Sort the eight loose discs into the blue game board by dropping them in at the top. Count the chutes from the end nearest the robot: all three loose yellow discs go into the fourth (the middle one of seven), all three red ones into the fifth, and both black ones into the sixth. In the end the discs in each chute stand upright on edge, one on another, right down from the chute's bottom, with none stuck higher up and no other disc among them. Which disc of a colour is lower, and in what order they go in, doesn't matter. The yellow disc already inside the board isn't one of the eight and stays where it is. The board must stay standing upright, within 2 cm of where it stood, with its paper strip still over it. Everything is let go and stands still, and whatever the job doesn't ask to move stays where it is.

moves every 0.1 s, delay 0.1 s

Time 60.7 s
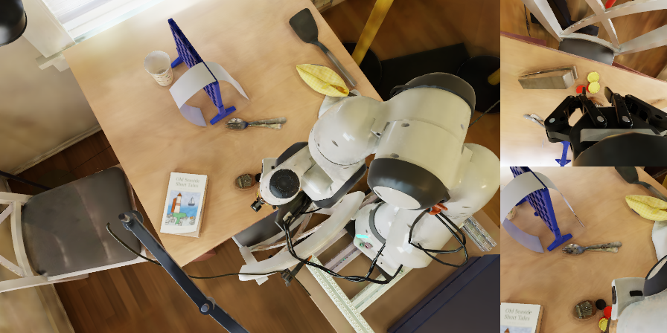C577 R511800291491599508431500428049e565639286

R501512497
R500515497
R497514497
R494513498
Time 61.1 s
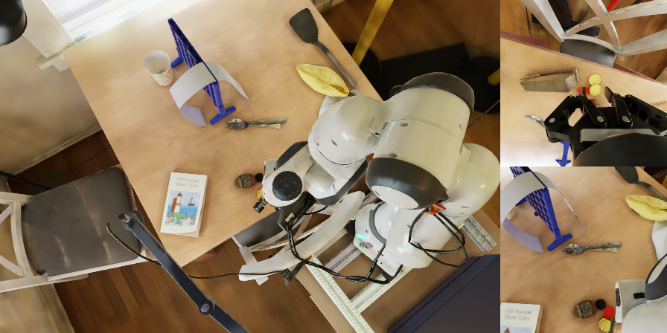C577 R513801291491599509431501427049e565639287

R493511499
R493509499
R493508499
R493508499
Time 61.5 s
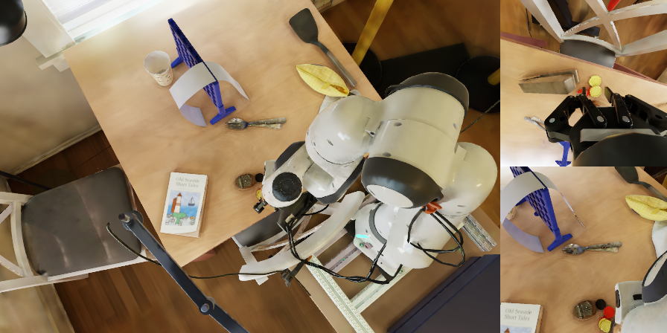C577 R513802290491599509431501428049e563640287

R494507499
R496506498
R498503498
R499501499
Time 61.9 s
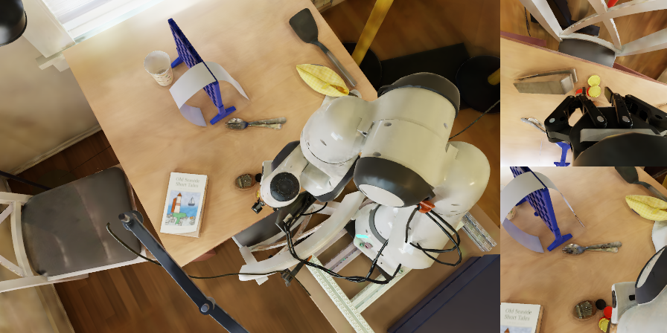C577 R512804290491599509431500427049e561641288

hold
R500498500
R501497500
R501498500
R501498500
R501498500
R501498500
R501498500
R501498500
R501498501
R501498501
R501498501
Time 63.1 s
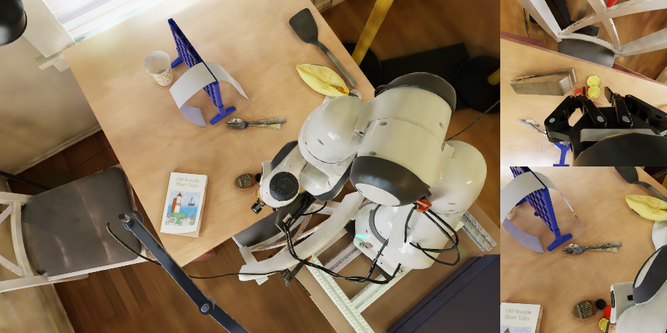C577 R511805290491599508431500427049e560642288

R501498500
R502499500
R502499500
R502500500
hold
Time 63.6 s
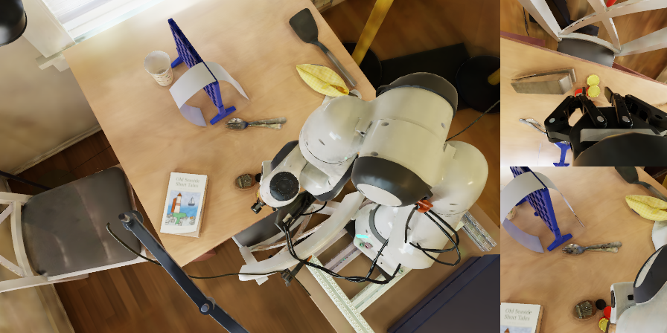C577 R511804290491599508431500427049e560642288

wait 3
R500503501
R500506501
R500509501
R499510500
R496510500
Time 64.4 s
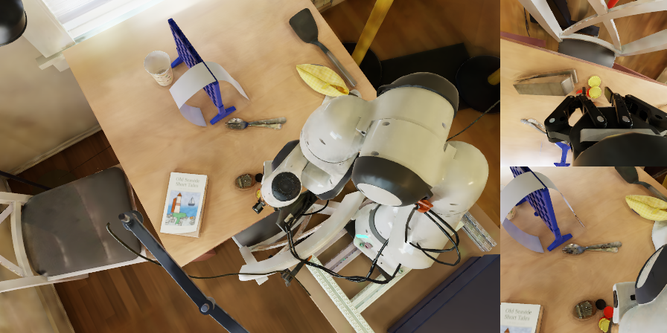C577 R513804290491599509431500427049e560642288

R494509499
R493509499
R493509499
R493508499
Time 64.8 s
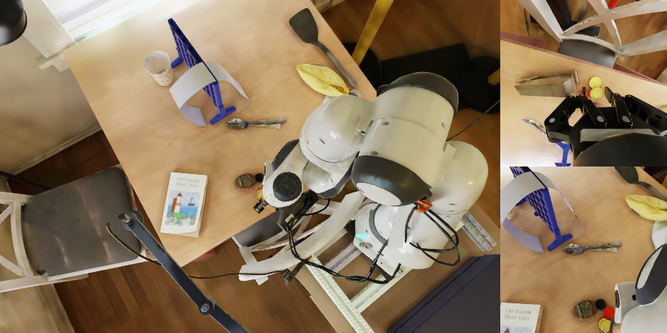C577 R513805290491599509431500428049e560642288

R494508499
R496506499
R498504499
hold
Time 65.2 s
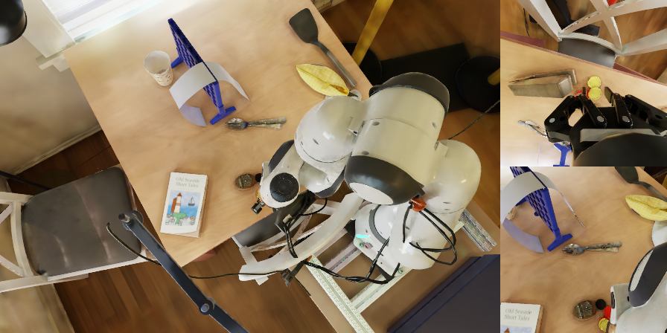C577 R512807290491599509431500427049e558643289

hold
R500497500
R501497500
R501497500
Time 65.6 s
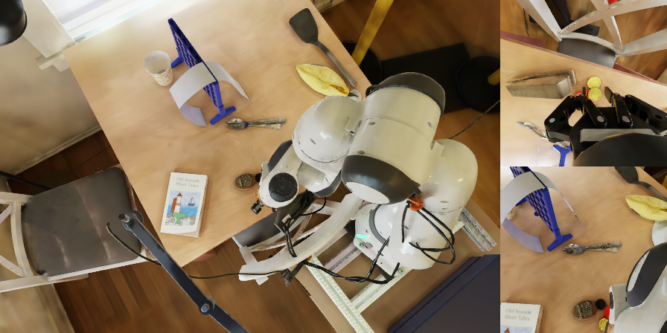C577 R511807290491599508431500427049e557644289

R501497500
R501497500
R501497500
R501497500
R501497500
R501498500
R502498500
R502499500
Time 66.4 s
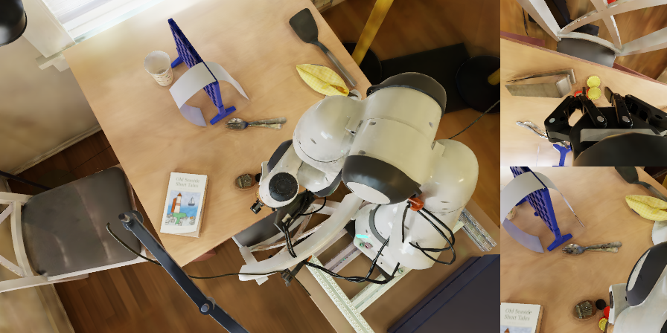C577 R511807290491599508431500427049e557644289

R503499500
R502500500
hold
hold
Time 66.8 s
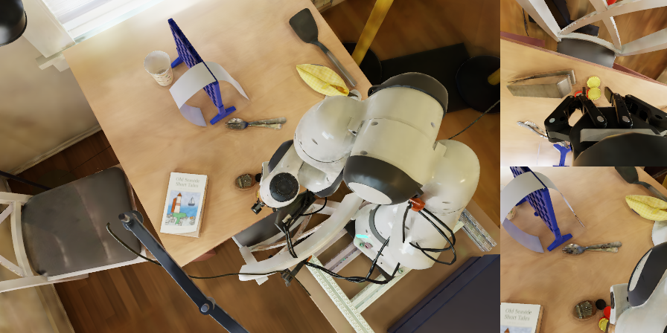C577 R511807290491599508431500427049e558643289

hold
R500500501500499499460
R500500501500499499460
R500500501500500499460
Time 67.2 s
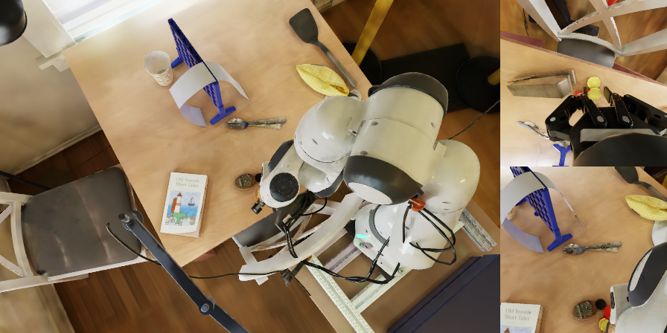C577 R511807290491599508432500427040e558643289

R501500501501500500466
R501500500501500500470
R501500500501500500470
R500500501501500500470
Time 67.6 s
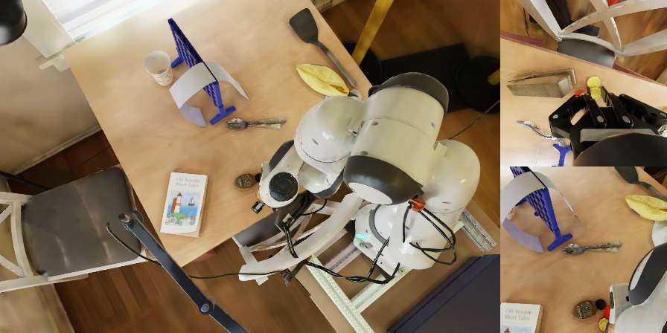C577 R511807290491599508432500427031e558643289

R500500501
hold
hold
hold
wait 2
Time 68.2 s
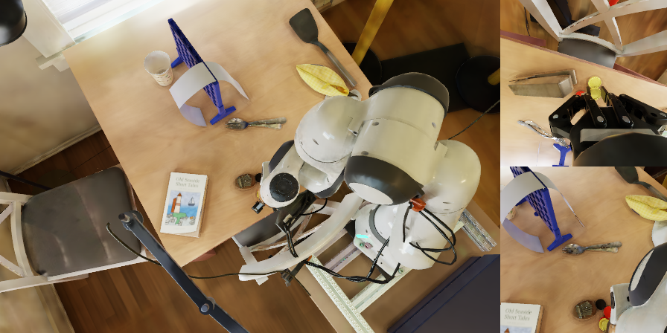C577 R512807290491599509432500427031e558643289

hold
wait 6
R499488500
R499475500
R497460507494504500490
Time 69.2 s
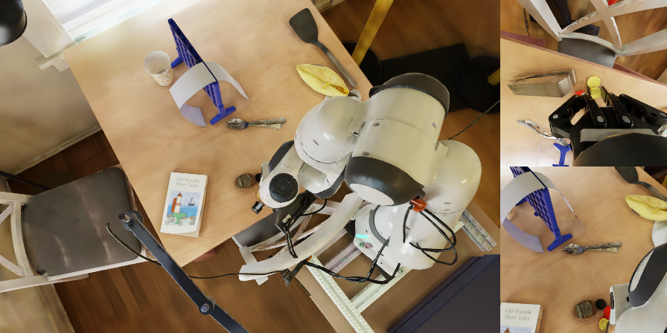C577 R511806290491599509431500427031e559642288

R500448515489508500490
R501443529483512501490e567467467
R502440541479516501490e561470455
R501437551475519501490e553475451
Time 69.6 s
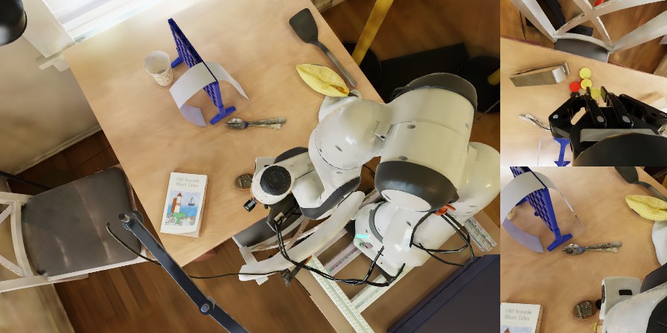C577 R506797290491599504428496431031e568637285

R505446544476516502490e543480454
R501441543471518504490e537483458
R493437542467520506490e531487467
R483432542464521509490e525491480
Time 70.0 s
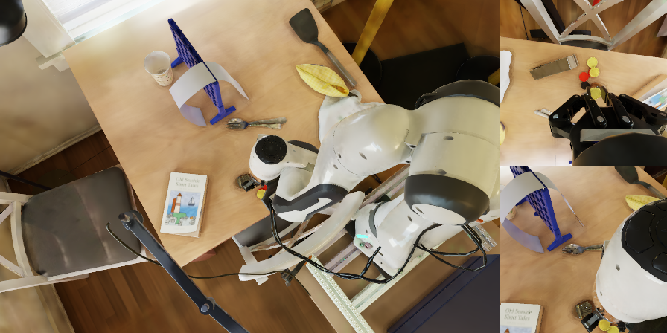C577 R507788301495600497419495441031e576633280

R478441532470516510490e517494487
R471443535473515512490
R472452537477514509490
R473458539477515507490
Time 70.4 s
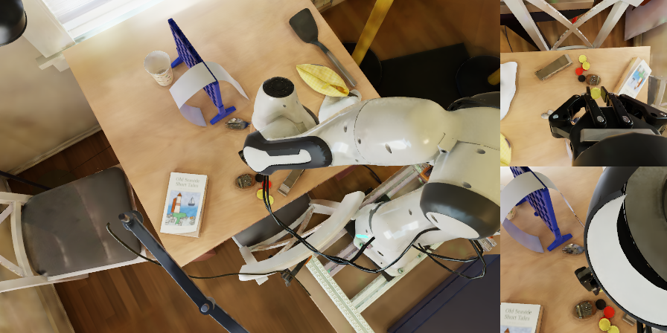C577 R504772311487595472411477462031e582631276

R472461542477516506490
R470463546476517506490
R469465549475519506490
R468467551475519506490e502519568
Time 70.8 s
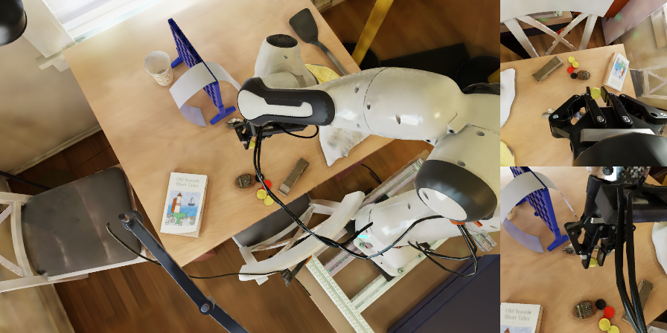C577 R499759321480588457407469480031e583632282

R467468553474520505490e504522570
R466468554474520506490
R464466556474520506490
R463467556474519507490
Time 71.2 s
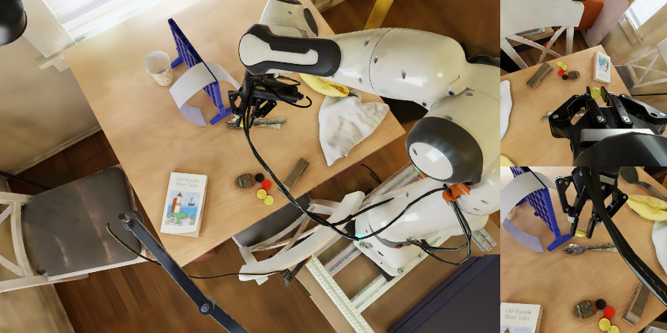C577 R494749334470577444406466504031e584636295

R463467557474519507490
R465471556476519506490
R467474556477518506490
R473480548480515506490
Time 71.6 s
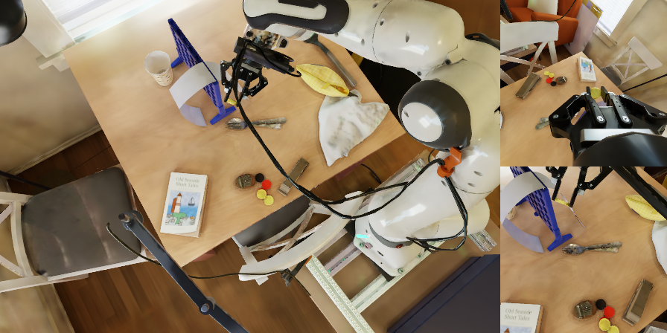C577 R485739347457564436410467527031e585642309

R473482548481515506490
R473483550481515505490
R476485546483514505490
R475487549482514505490
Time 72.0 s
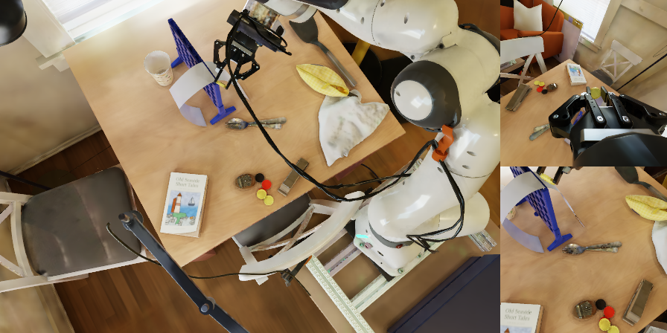C577 R479733357448553433415471544031e585649318

R473489551481515505490
R476492548483514505490
R473496551482514505490
R471500552481515505490
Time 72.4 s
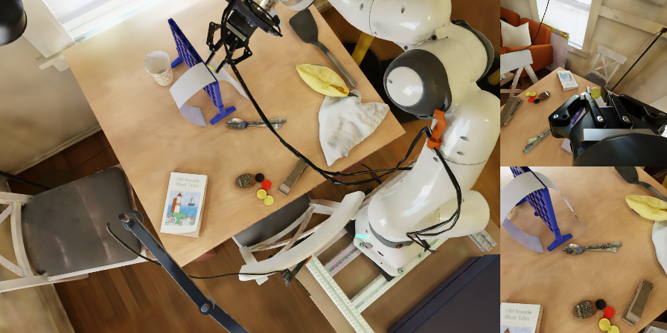C577 R473729367439542433421477557031e585656326

R473502548483513505490
R471510548483514505490
R472515546483514505490
R473518545484514504490
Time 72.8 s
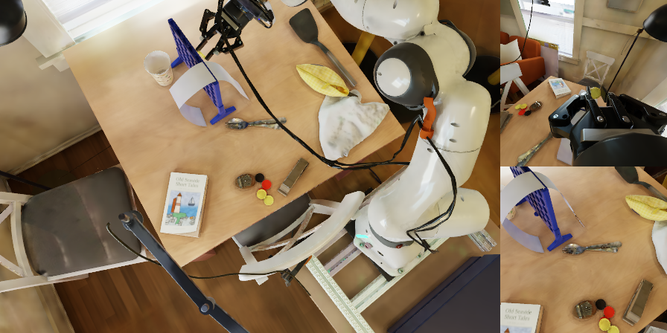C577 R466729376431531435429485568031e583665332

R480517538488511503490
R482519534490511503490
R484519531492511503490
R485519529493511503490
